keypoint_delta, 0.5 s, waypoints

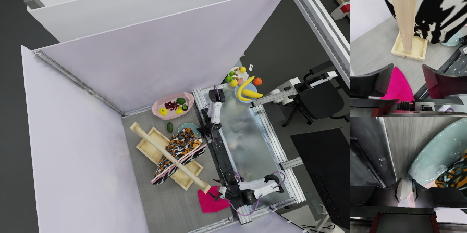R 226 1411 211, -44 89 -13, -82 -46 -33, 30. L 265 1199 -239, -85 38 36, 41 5 91, 86. Camera 1432, 0 97 23, 100 0 0

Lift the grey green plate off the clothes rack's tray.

R496505494501498488509502490 L500500500
